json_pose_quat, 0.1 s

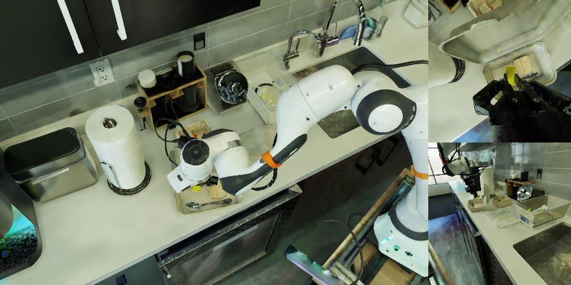R 570 382 105, 22 -18 -96, -82 -57 -8, 27. Camera 106 758 1164, 42 -41 -81, -70 -72 0
{"arm": {"position": [0.570, 0.382, 0.105], "rotation": [0.026, 0.875, -0.462, 0.141], "gripper": 0.027}}

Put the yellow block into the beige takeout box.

{"arm": {"position": [0.574, 0.390, 0.071], "rotation": [0.013, 0.874, -0.459, 0.157], "gripper": 0.000}}
